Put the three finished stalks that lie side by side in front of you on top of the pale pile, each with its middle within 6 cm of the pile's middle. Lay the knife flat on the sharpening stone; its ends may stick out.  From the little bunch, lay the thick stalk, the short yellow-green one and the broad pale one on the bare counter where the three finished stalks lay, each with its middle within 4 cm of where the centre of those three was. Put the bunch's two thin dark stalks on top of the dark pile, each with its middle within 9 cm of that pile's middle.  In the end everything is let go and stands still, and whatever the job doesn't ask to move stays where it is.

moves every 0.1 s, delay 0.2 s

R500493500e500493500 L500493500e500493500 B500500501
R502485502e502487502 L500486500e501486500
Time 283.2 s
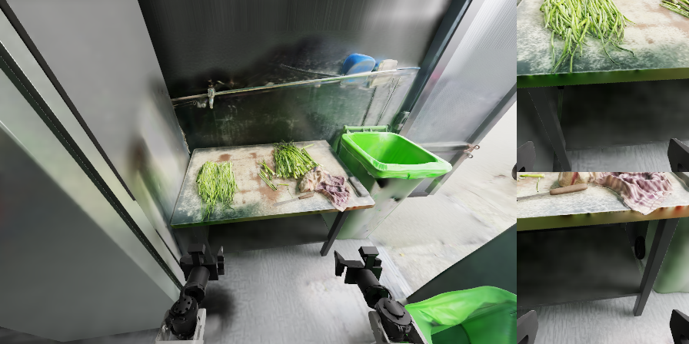C540 R581657325501538592600501499089e573644166 L456654326499535594600498502089e464644167 E500542

R502479502e502481502 L500480500e501480500
R502477501e501478501 L500478500e501478500
R501477500e501478500 L500478500e501478500
R501477500e501478500 L500478500e501478500
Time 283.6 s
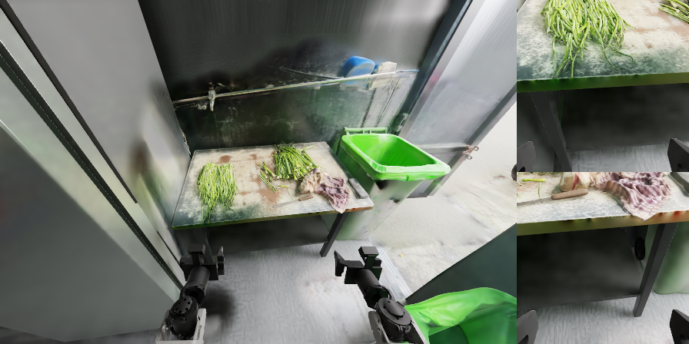C540 R581654323500538592600501499089e573640165 L456650325499535594600498502089e464641165 E500542

R501477500e500478500 L500478500e500478500
R501477501e500477501 L500478500e500477500
R501477501e500477501 L500477500e500477500
R501477500e501477500 L500477500e500477500
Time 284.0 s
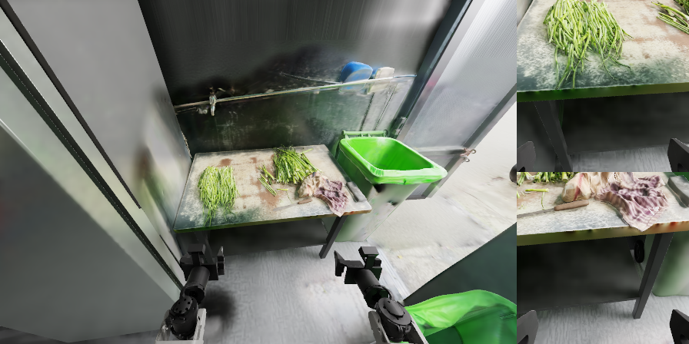C540 R582650327500538592600501499089e574637169 L457647328499535594600498502089e465637169 E500542

R500477500e501478500 L500477500e500478500
R501477500e501478500 L500478500e500478500
R501477500e500478501 L500478500e500478500
R501477500e500478500 L500478500e500477500
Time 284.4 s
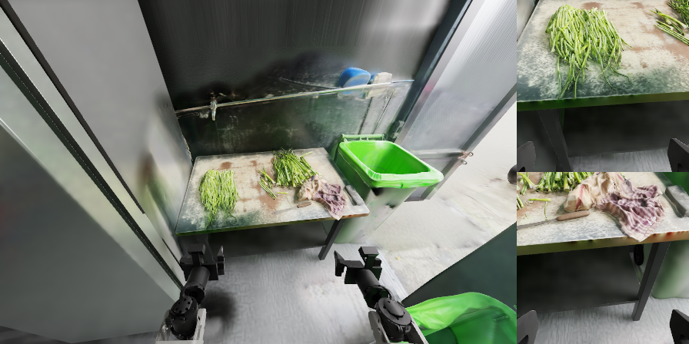C540 R578654324501538592600501498089e569641166 L453651326500535594600498501089e460641167 E500542

R501477501e500478501 L500478500e500477500
R501477501e501478501 L500477500e500477500
R501477501e501478500 L500477500e500477500
R501477500e500477500 L500477500e500478500
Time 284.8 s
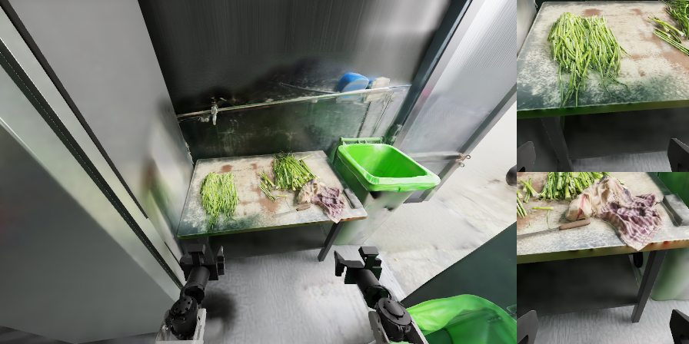C541 R578657324501538592600501499089e570643165 L454653326499535594600498502089e461644167 E500542

R500477500e500477500 L499478500e500478500
R501477500e500478500 L500478500e500478500
R501477500e501478500 L500478500e500478500
R501477500e501478500 L500478500e500478500
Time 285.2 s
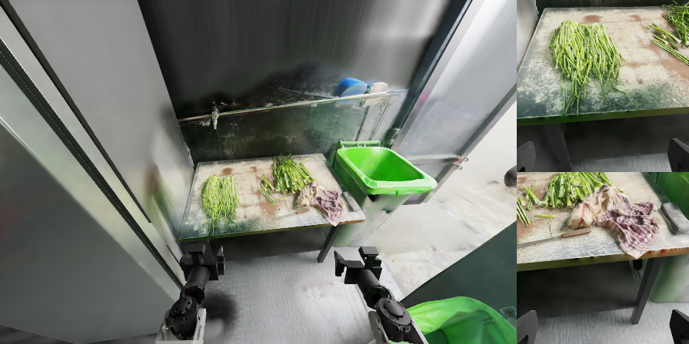C540 R579655324502538592600501498089e569641166 L454651327500535594600498501089e460642168 E500542

R501477501e500477500 L500478500e500477500
R501477501e500477501 L500477500e500477500
R500477500e500477500 L500477500e500477500
R501477500e501478500 L500477500e500478500
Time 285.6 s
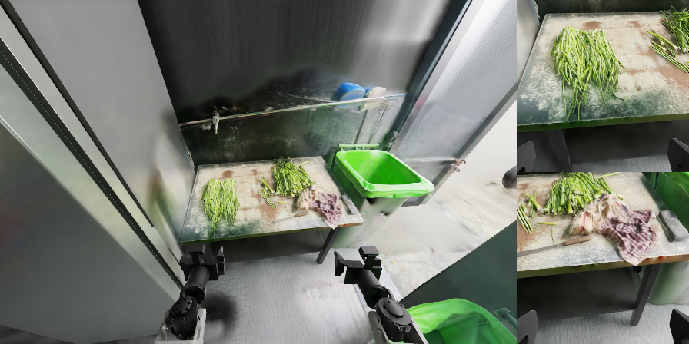C540 R579657323501538592600501499089e571643164 L455653324499535594600498502089e462644165 E500542

R501477500e501478500 L500478500e500478500
R501477501e500478501 L500478500e500478500
R501477500e500478500 L500478500e500477500
R501477500e500477500 L500477500e500477500
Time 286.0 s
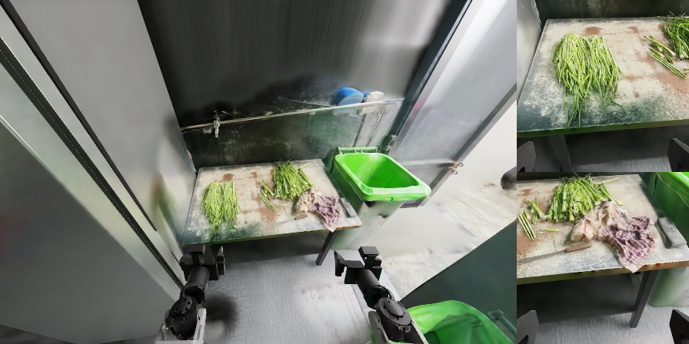C540 R579657323501538592600501499089e571643164 L455653324499535594600498502089e462644165 E500542

R500477500e501477500 L500477500e500477500
R500477501e501478501 L500478500e500478500
R501477501e501478501 L500478500e500478500
R502477500e500478500 L500478500e500478500
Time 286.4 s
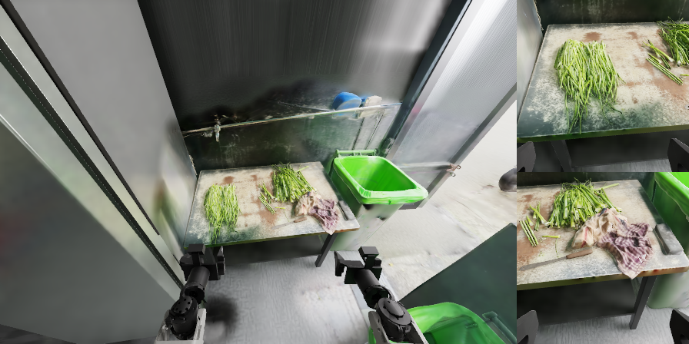C540 R581656325501538592600501499089e572642167 L456652327499535594600498502089e463643168 E500542

R501478500e500477500 L500477500e500478500
R501477500e500478500 L500477500e500477500
R501477501e500478500 L500478500e500477500
R501477501e500478500 L500478500e500477500
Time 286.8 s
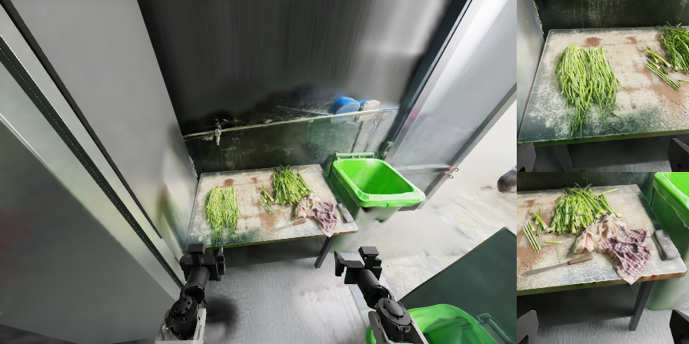C540 R580657324501538592600501499089e572643165 L456654325499535594600498502089e463644166 E500542

R500477500e501478500 L500478500e500478500
R500482500e501482500 L500482500e500483500
R501490500e500489500 L500489500e500490500
R501495501e500495500 L500496500e500494500
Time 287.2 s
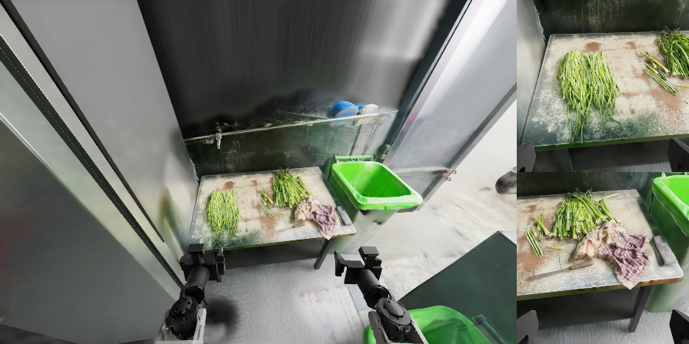C540 R579657325500538592600501499089e571644167 L454654327499535594600498502089e462645167 E500542

Re500496500 Le500496500
Re500496500 Le500496500
Re500496500 Le500496500
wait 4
B505498501
B510497501
B514495501
B517494501
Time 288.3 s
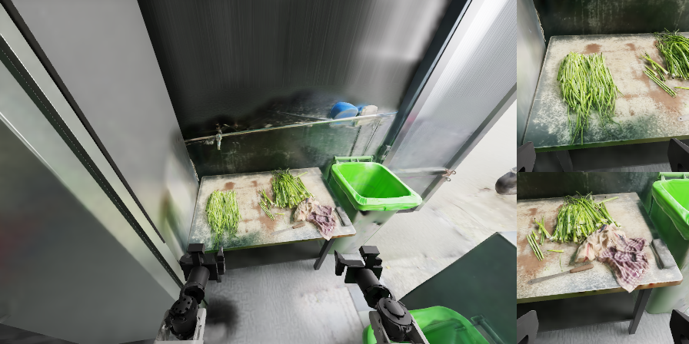C541 R578656324502538593600501497089e567644166 L453654327501535594600498500089e458645168 E500542

B518493501
B518493501
B519493501
B519493501
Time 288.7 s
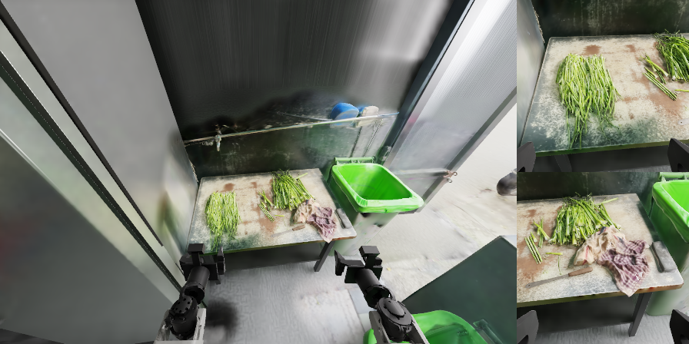C540 R579654323501538593600501498089e570642164 L455652325500535594600498501089e461643166 E500542

B519493501
B519493502
B518493502
B518493502
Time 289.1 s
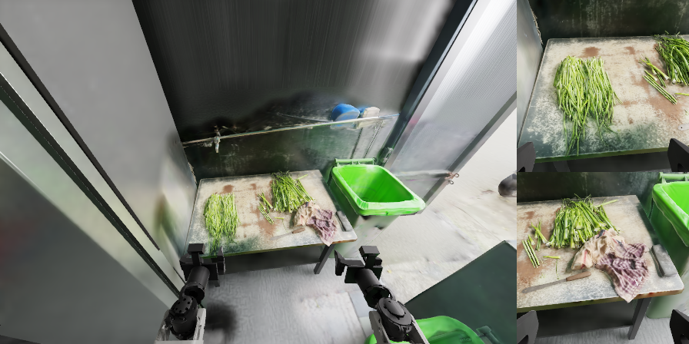C539 R582655328500538593600501500089e576642169 L457652328498535594600498503089e467643169 E500542

B518493501
B518493501
B519493501
B519493501
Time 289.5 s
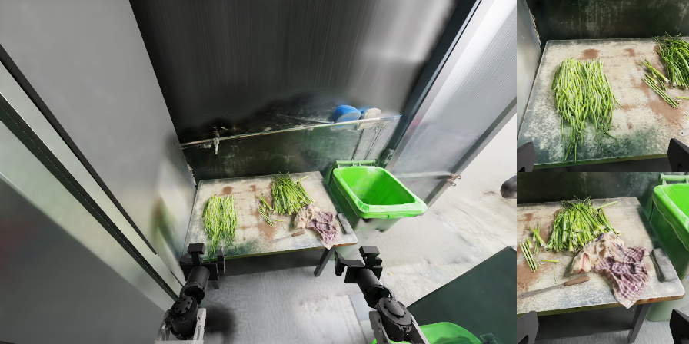C540 R580655324500538593600501499089e572643166 L456652326499535594600498502089e463643167 E500542

B519493501
B519493501
B518493502
B518493502
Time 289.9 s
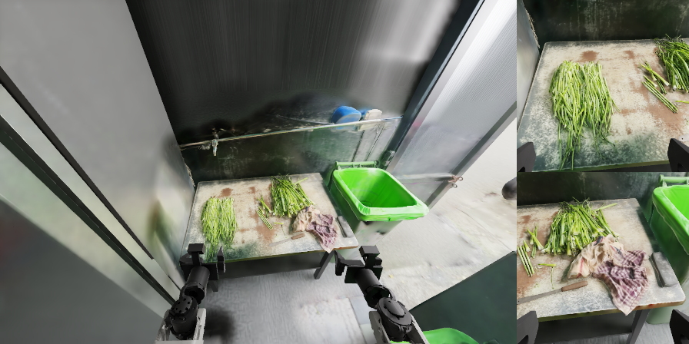C540 R580658326500538593600501500089e573645168 L456655327499535594600498502089e464646168 E500542

B518493501
B519493501
B519493501
B519493501
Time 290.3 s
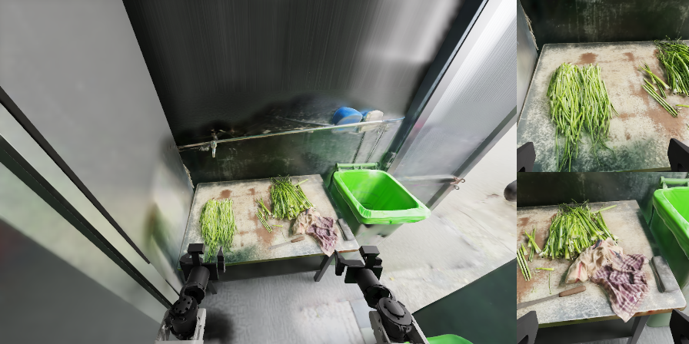C540 R579659327501538593600501499089e570646168 L454656329499535594600498501089e461647170 E500542

B519493501
B518493501
B518493501
B518493502
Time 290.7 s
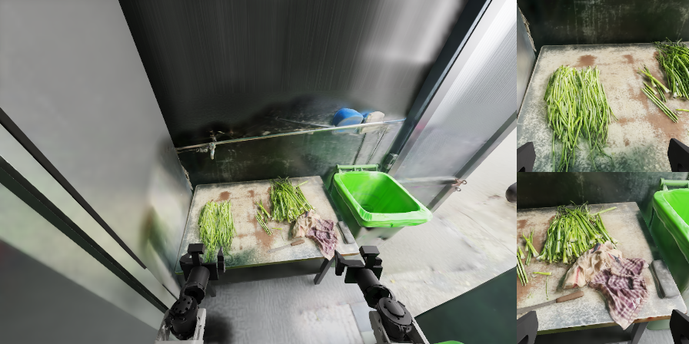C540 R579657325501538593600501498089e570645167 L454655327500535594600498501089e461645168 E500542

B518493502
B519493501
B519493501
B519493501
